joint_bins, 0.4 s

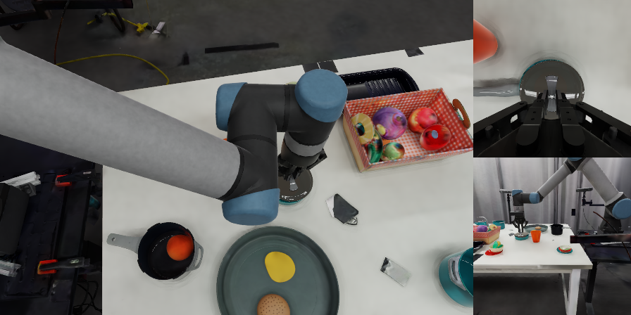R joints -186 -47 87 -130 -90 -107, 699 57 67, 0 -1 -100, 98 18 0, 12. Camera 553 -218 708, 3 45 -89, 100 -7 0

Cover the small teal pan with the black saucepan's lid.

128 128 128 128 128 128 8
